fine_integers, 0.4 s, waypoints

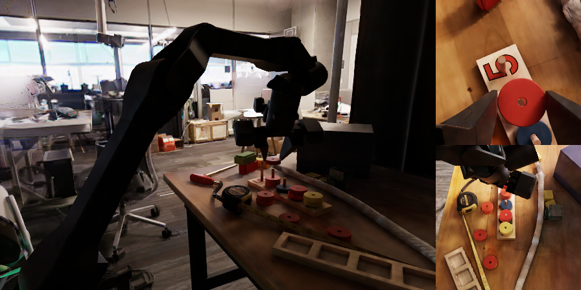R 476 128 84, 23 43 -87, 88 -48 -1, 34. Camera 26 -325 249, 54 82 -21, 83 -55 -2
47576,12786,8431,-24155,-14294,-6313,3387

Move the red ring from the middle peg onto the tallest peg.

47797,16884,8582,-23666,-14912,-6163,3035
